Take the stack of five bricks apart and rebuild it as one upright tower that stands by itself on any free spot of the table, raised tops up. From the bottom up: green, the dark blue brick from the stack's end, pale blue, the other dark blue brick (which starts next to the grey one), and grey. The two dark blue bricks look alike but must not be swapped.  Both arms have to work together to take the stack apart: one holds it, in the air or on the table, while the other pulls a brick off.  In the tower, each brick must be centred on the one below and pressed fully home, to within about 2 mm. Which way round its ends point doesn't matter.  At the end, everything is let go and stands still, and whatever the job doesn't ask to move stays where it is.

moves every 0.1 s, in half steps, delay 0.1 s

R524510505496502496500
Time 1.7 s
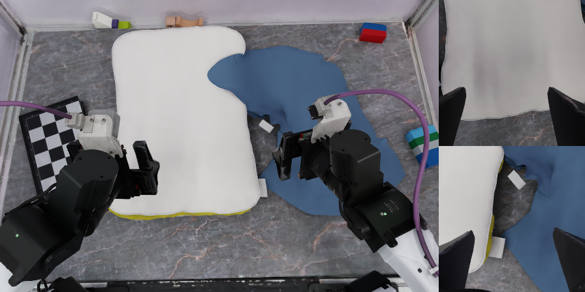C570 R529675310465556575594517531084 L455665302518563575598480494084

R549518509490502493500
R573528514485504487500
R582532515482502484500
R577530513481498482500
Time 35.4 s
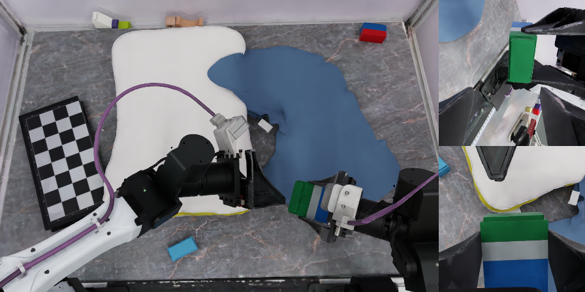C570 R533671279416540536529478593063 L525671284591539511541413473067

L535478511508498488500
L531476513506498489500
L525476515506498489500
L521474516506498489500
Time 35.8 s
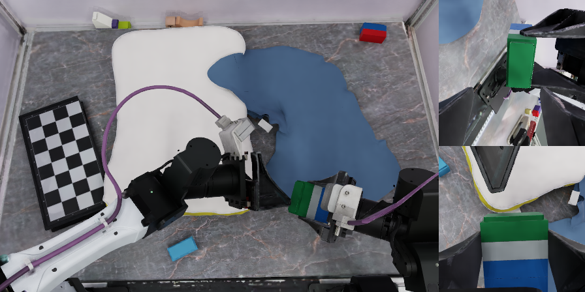C570 R533671279416540536529478593063 L527672283592539511540413473067

L519474515506498489500
L518474513506498489500
L518474513506500489500
L517478512506500492500
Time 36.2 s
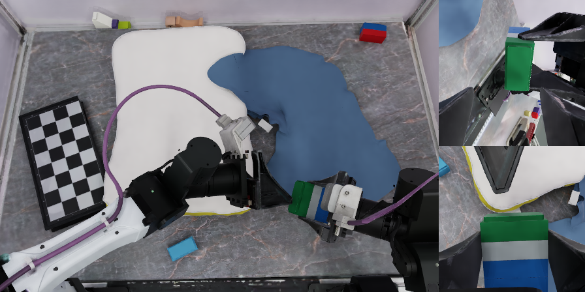C570 R533671279416540536529478593063 L528671284592537512539412472067

L511484506505500493500
L504492502
hold
hold
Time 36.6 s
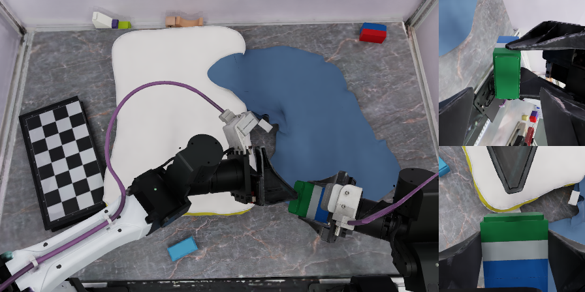C570 R533671279416540536529478593063 L530668285593533513536412470067

L497506497
L496506498
L496506498
L496506498
L497506497
L497506497
L497506497
L497506497
L497506497
L497506497
L499506499
L499506499
L499504499
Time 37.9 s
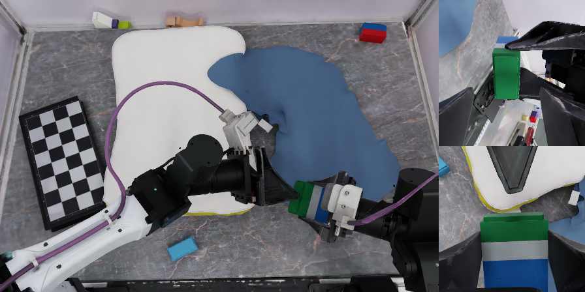C570 R533671279416540536529478593063 L530668285593533513536412470067

hold
hold
hold
hold
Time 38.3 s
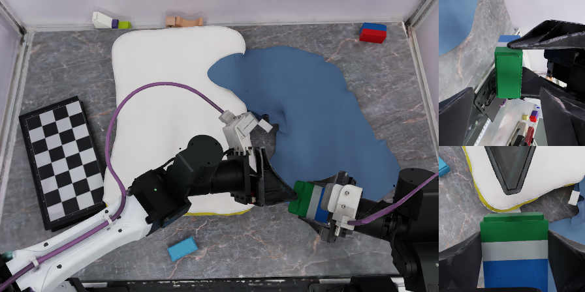C570 R533671279416540536529478593063 L530669285593534513536412470067

hold
L511506498
L523512495499502501500
L530518494
L528518501
L528508507
L526494511503500494500
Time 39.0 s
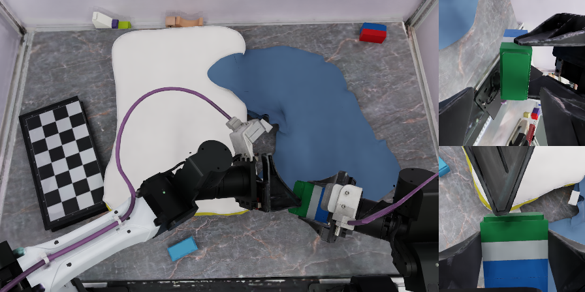C570 R533671279416540536529478593063 L532673283592537511539412472067

L528488510505500493500
L531486510506500492500
L534484510506498492500
L534478510507498490500
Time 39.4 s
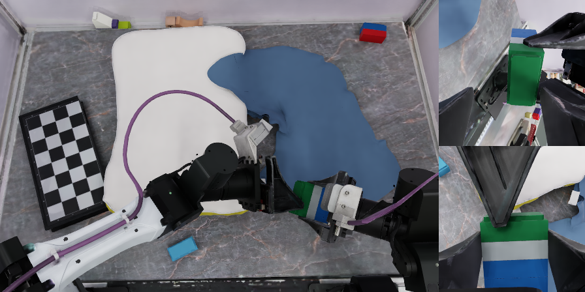C570 R533671279416540536529478593063 L534676282592539510540412473067

L529474514507498490500
L524472514507498490500
L521472516507498490500
L518472516506500492500
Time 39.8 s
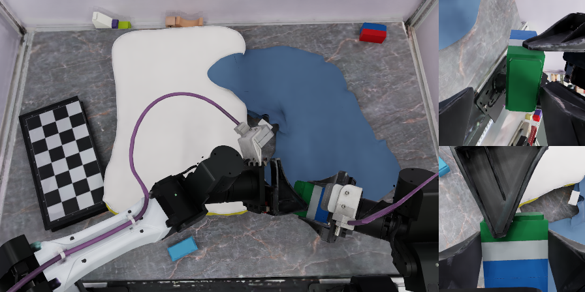C570 R533671279416540536529478593063 L536677282592539511540413473067

L516472515505500490500
L518474513505500490500
L512478510505500493500
L507486507
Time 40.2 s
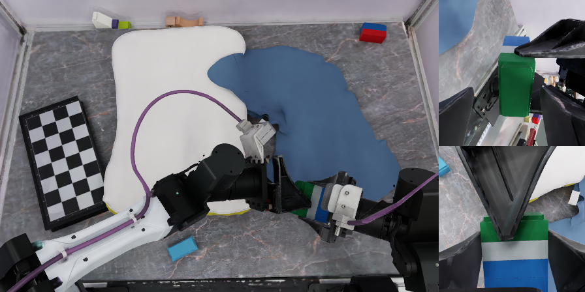C570 R533671279416540536529478593063 L537675283593536511538412471067

L503492503
hold
hold
hold
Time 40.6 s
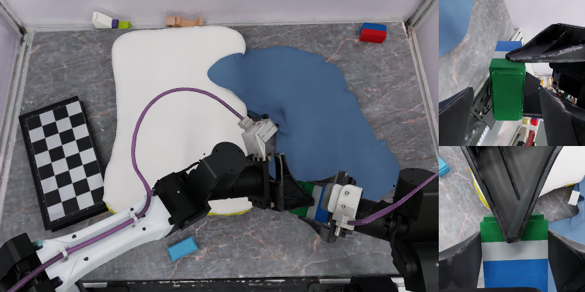C570 R533671279416540536529478593063 L538673283593534512536412470067

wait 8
L499502501500500500460
L499502501500500500460
L499502501500500500460
L500502500500500500469
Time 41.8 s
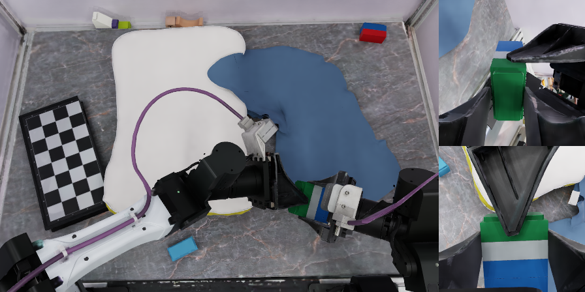C570 R533671279416540536529478593063 L538673283593535512537412470031

L500502500499500499470
L500502500499500499470
hold
R500500500500500500514
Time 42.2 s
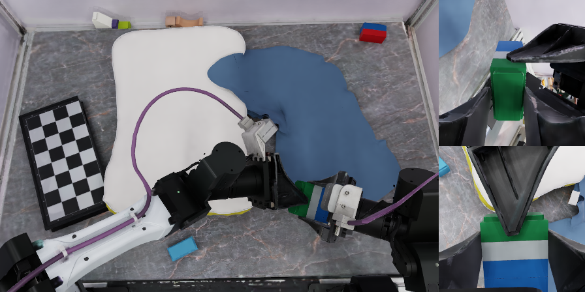C570 R533671279416540536529478593063 L538673283593535512537412470031

R500500500500500500513
R499500501500500500512
hold
hold
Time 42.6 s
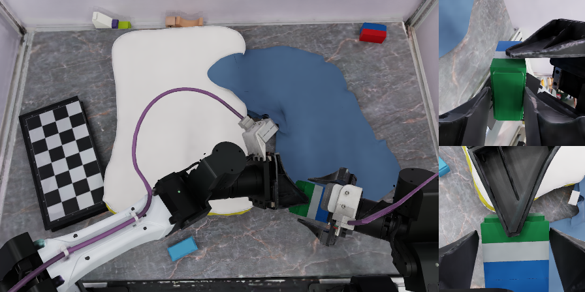C570 R533671279416540536529478593075 L538673284593534512536412470031

hold
hold
R506502500
R511506500501500501500
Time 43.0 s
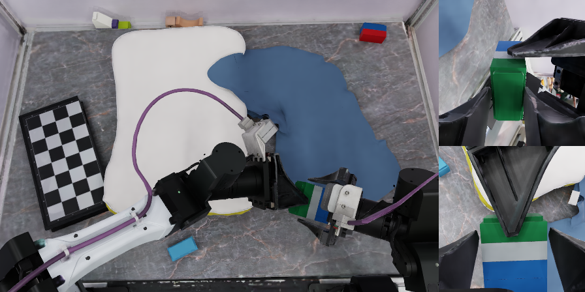C570 R533671279416540536529478593075 L538674283593534511536411471031

R516510499
R514512495500496503500
R512516489500492503500
R508514488499492501500
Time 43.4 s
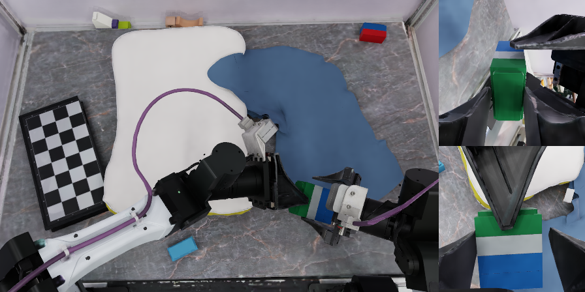C570 R535672280416539538531476592075 L538673283593534512536411470031

R503510489499494501500
R500506489
R498502489
R498502489
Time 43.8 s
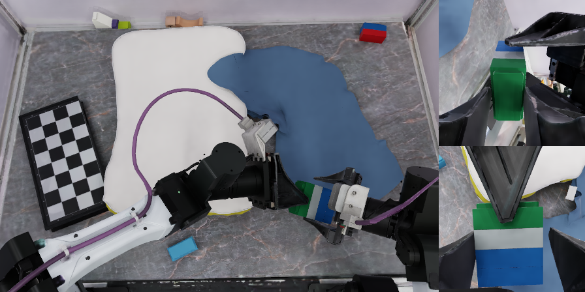C570 R536673280416540536529476593075 L538673283593534512536411470031

R496502490
R498502491
R497500494
R499502496
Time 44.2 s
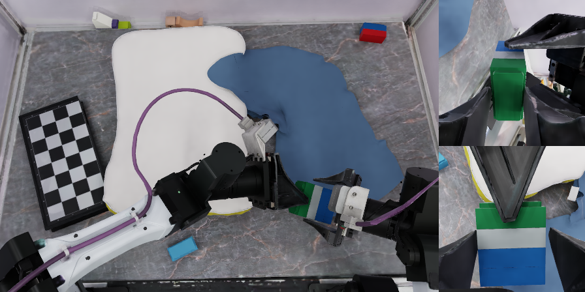C570 R536673279415540535528477593075 L538673283593534512536411470031

hold
hold
hold
hold
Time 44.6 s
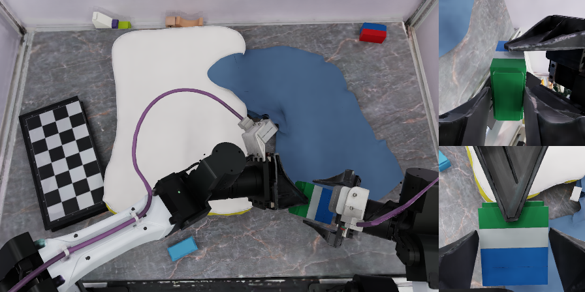C570 R536674279415539535528478593075 L538674283593534512536411471031

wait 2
R500498500500500500460
R500498500500500500460
R500498500500500500460
R501498501501500499460
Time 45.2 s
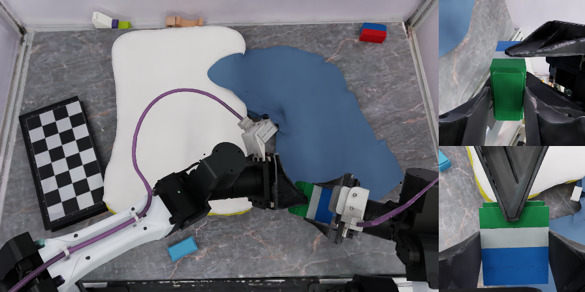C570 R536674279415539535528478594063 L538674283593534512536411471031

R501498501501500499460
R501498501500500500460
L481488504
L463480507
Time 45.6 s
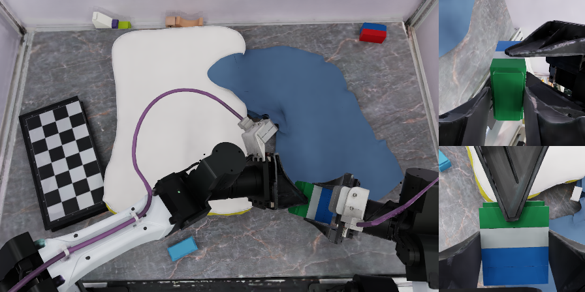C570 R536674279415539535528478594063 L538674283593534512536411471031

L446472509
R503502503 L433466510
R510508507499506493490 L422472515504502504490
R508506506500506494490 L426478508507504507490
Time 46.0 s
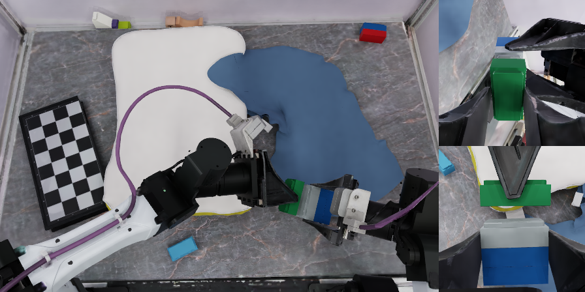C570 R535673278413537533526478594063 L531669285594533512535411472031

R504504504 L428512487509512519490
L426542476513516529490
L422562466515520537490
L418570464517522542490
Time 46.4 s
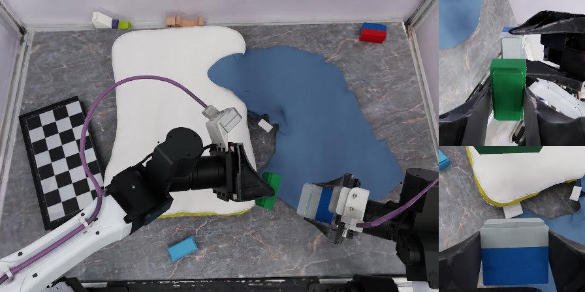C570 R536674279415540535528478593063 L520667285592537512539414467031

R497496500 L415570467520524542490
R499496501 L412572467520524542490
L412574464520524542490
L411572462518524543490
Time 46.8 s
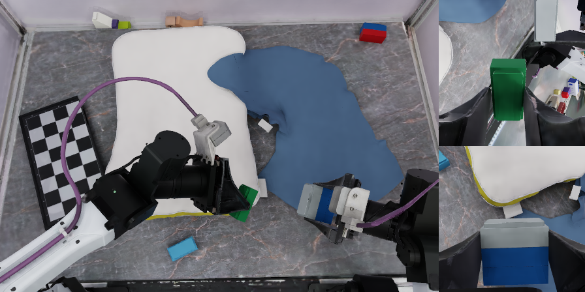C570 R536674279415540535528478593063 L509675281585552508549425456031

L411570465521524543490
L409570469521522543490
L406572472522520545490
L406572472521520546490
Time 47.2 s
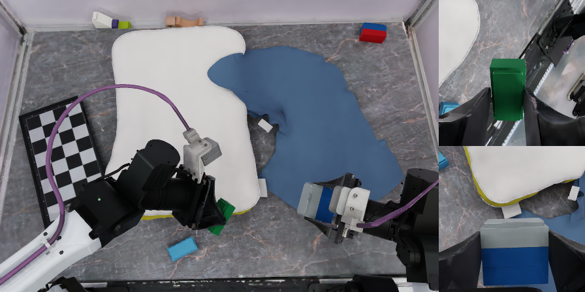C570 R536673279415539536528477593063 L497682276576564504555438445031

L405570474521520546490
L405570476521520546490
L403570475521520546490
L402568476521520546490
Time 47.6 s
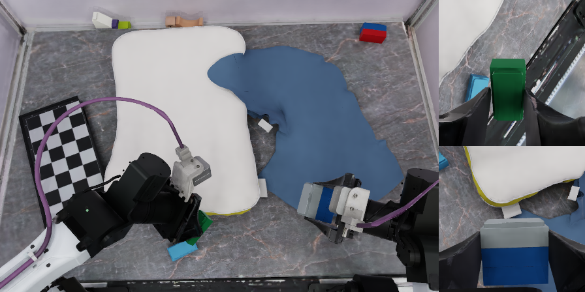C570 R536673279415539536528477593063 L484690272565576505560454434031

L402566476521520546490
L402566476519520547490
L402564476521522549490
L402564473521522549490
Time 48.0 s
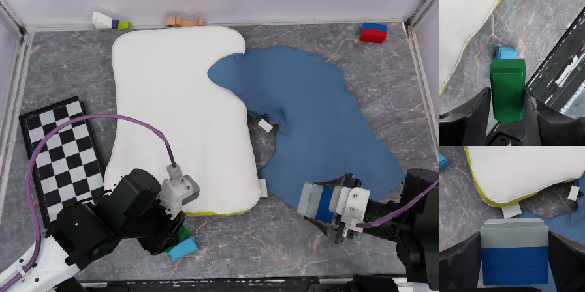C570 R536673279415539536528477593063 L471698269551585509561471426031

L403562472521524549490
L403562472519522547490
L419568480515518540490
L437570488511514533490
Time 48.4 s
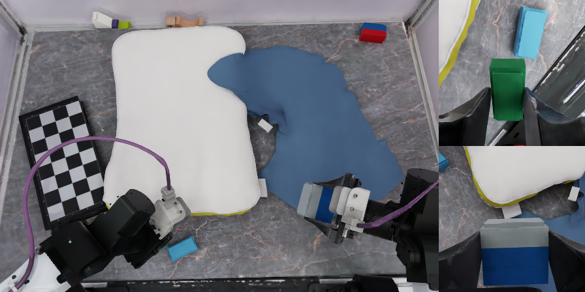C570 R536673279415539536528477593063 L458706265537592513558489419031

L455564493507512526490
L476554500506510519490
L490542507508508512490
L497536508507506507490
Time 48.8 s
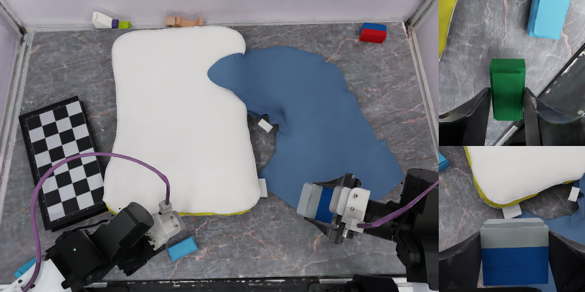C570 R536673279415539535528477593063 L451715263528595514555496417031

L495534507504504507490
L497526506504504507490
L496526504502504509490
L496524504502504509490
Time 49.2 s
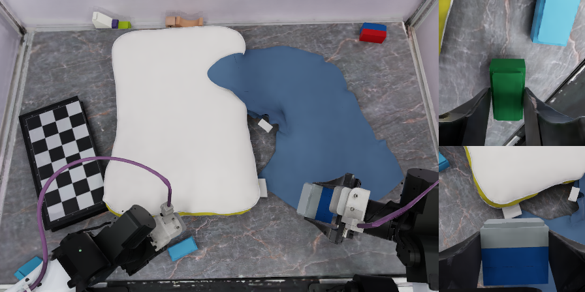C570 R536673279415539535528477593063 L452718263528595516555497417031

L494528503500504508490
L493528501500504508490
L493522501501504507490
L492516500501504507490
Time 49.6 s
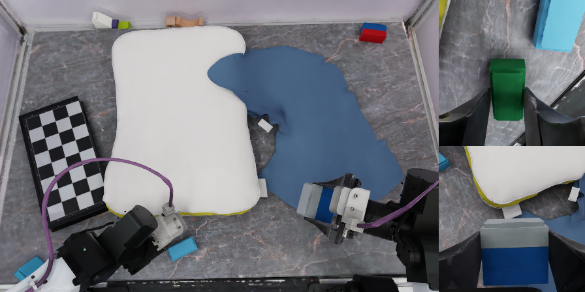C570 R536673279415539535528477593063 L452721264528595516555498417031

L493510501501504507490
L492508500501504507490
L492508500500504508490
L490508498500504508490
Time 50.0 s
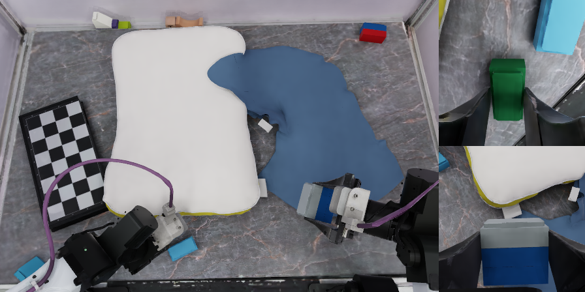C570 R536673279415539535528477593063 L452722264528595516555498417031

L490508498500504508490
L493506498501504507490
L496504498
L497502497
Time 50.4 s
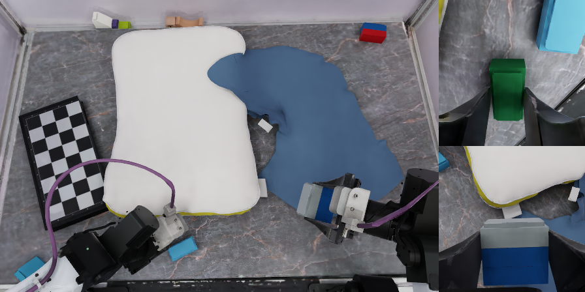C570 R536673279415539535528477593063 L451722264526595516554500416031

L497502497
L497502497
L497502497
L497502497499500501526
L497502497499500501526
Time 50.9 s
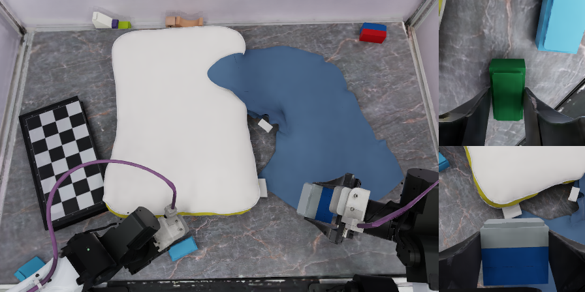C570 R536673279415539535528477593063 L451722264526595516553500415031

L497502497499500501524
hold
hold
hold
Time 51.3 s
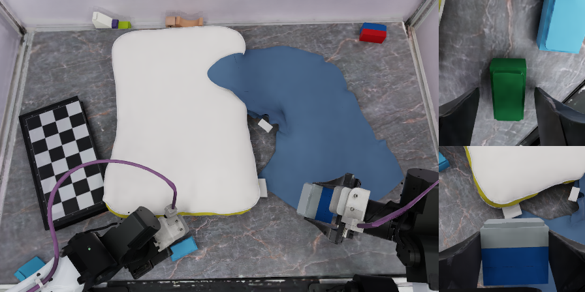C570 R536673279415539535528477593063 L451723264525596516553501415056

hold
L499468499
L501436499
L522402507496496490512
L547378519494492481512
L566396521488486473509
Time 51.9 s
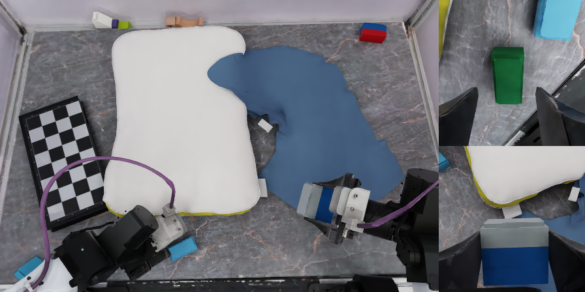C570 R536673279415539535528477593063 L452715264525595516553500415063

L570424517480482469500
L576446514474478466500
L583446519473476462500
L595438526476476457500
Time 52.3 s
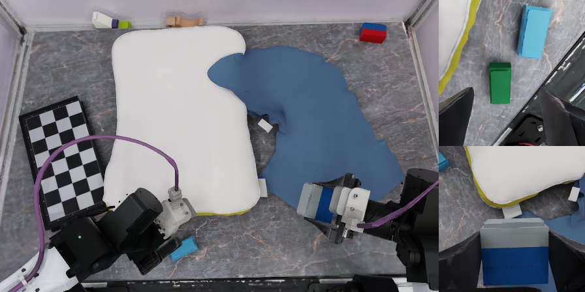C570 R536673279415539535528477593063 L461705266535593511557488418067

L603430532479476451500
L608428537481476450500
L609426538481476450500
L610424540482476448500
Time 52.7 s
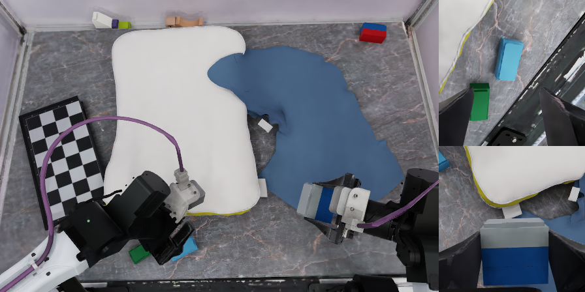C570 R536673279415539535528477593063 L473700268548588505561471426067

L612420541482476448500
L610418543482476448500
L610414545484476447500
L610414545484476447500
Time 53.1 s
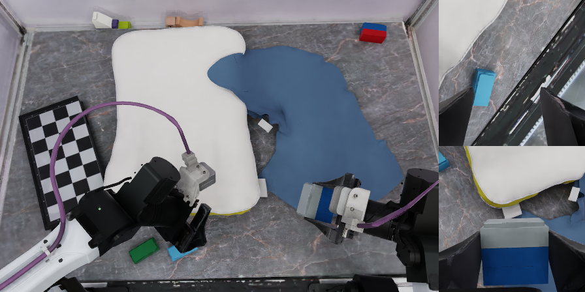C570 R536673279415539535528477593064 L486694271561579503562454437067

L610412545484476447500
L610408545484476447500
L611404547485478446500
L613402543485480446500
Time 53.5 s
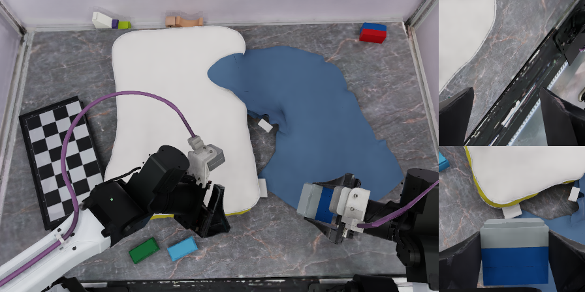C570 R536673279415539535528477593064 L498688276573568505561439449067

L613400540487482444500
L612398538485482443500
L607396540487482444500
L585404533492486453500
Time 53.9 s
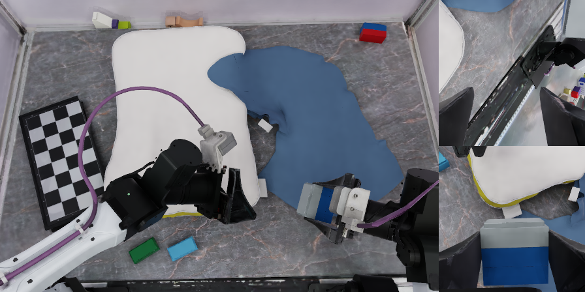C570 R536673279415539535528477593064 L512683280583555507553425462067

L579410530496488457500
L574418524497490462500
L573426526497490465500
L561434525500492470500
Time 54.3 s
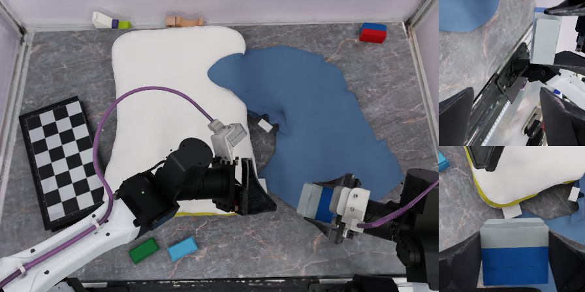C570 R536673279415539535528477593064 L522677282589545509545416469067

L551442523504492475500
L545446519507494478500
L543450517509496481500
L540454514508496482500
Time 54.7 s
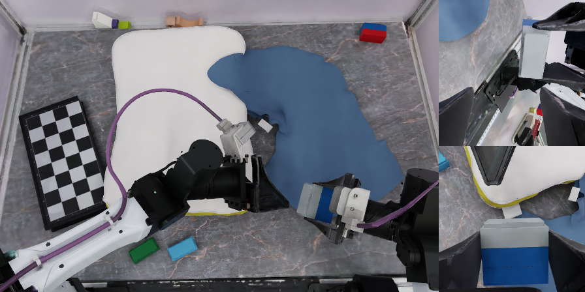C570 R536673279415539535528477593064 L527677282591541510542414473067

L539456516509496483500
L536456516509496483500
L539456516509496483500
L533454518506496483500
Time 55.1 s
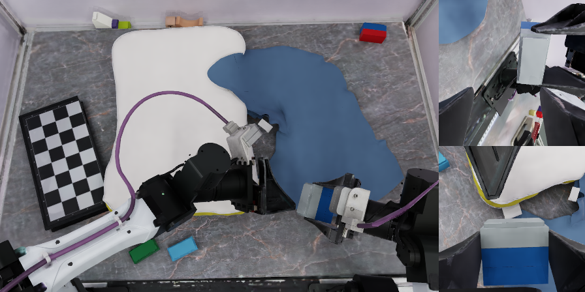C570 R536673279415539535528477593064 L530678282591541510542414472067

L528454518506496483500
L522450518506498483500
L521450516509498483500
L521450516509498483500
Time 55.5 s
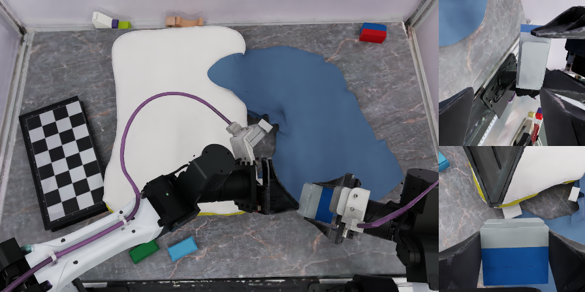C570 R536673279415539535528477593064 L532678282591540511542413473067

L521452516508498485500
L516456515506498486500
L512470510505498490500
L504488504
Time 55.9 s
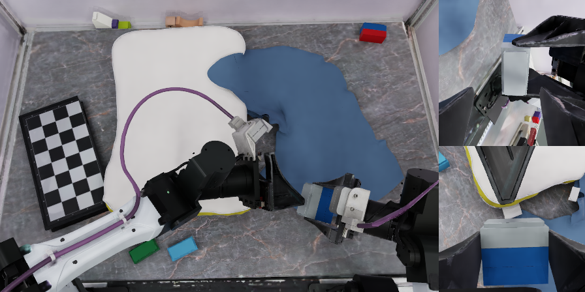C570 R536673279415539535528477593064 L534672284593535513537412470067

hold
L499504501
L499506499
L499506499
L499506499
L499506499
L499506499
L499506499
L499506499
L499504499
L499504499
L499504499
L499504499
L499504499
L499504499
L499504499
L499504499
L511510498
L521514497500502500500
L528516495
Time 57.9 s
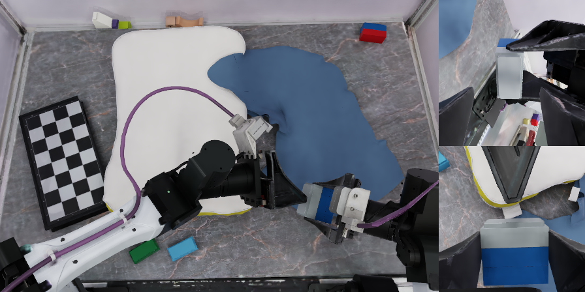C570 R536673279415539535528477593064 L535672284593534513536412470067

L527504497
L525486501505500493500
L527472505506500489500
L528470507508498488500
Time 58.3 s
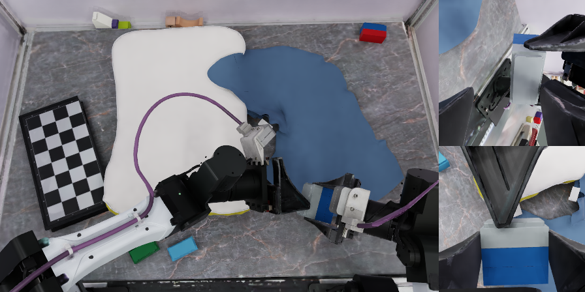C570 R536673279415539535528477593064 L537678282592538511539412472067

L530476505506500489500
L528478504507500490500
L525476504507500490500
L520472506507498490500
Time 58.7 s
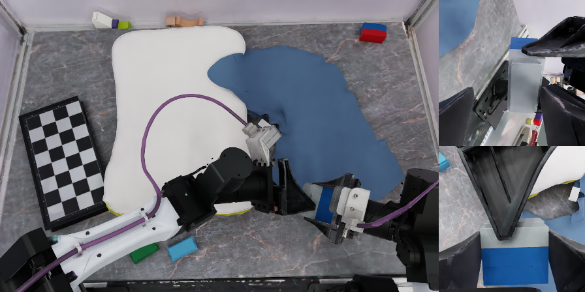C570 R536673279415539535528477593064 L540679282592537511539412472067

L514470506507498490500
L511468509506498489500
L511470509505500490500
L510470507505500490500
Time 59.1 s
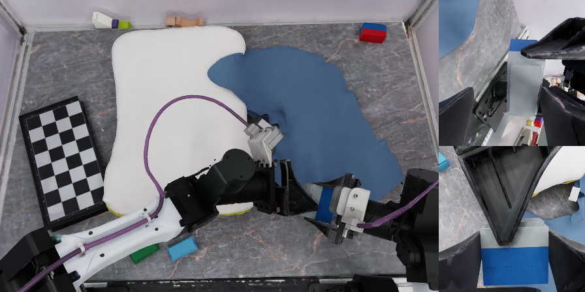C570 R536673279415539535528477593064 L541679282592537512539412472067

L510474507506500492500
L507482505503500494500
L503492503
hold
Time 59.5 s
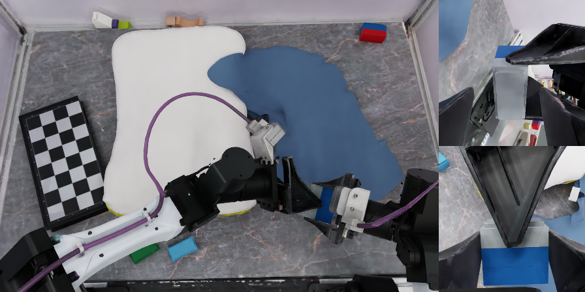C570 R536673279415539535528477593064 L542675283594533512535411470067

hold
hold
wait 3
L499502499500500500460
L499502499500500500460
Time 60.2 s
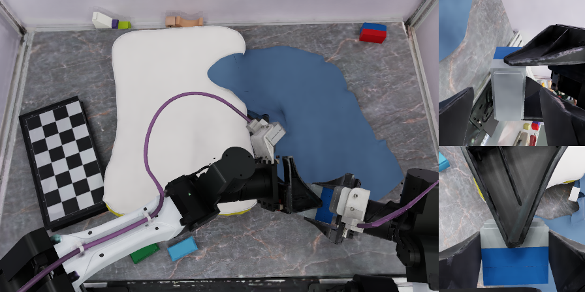C570 R536673279415539535528477593064 L543675283594533513535411470062

L499502499500500500460
L499502499500500500470
L497502500500500500470
L499502499500500500471
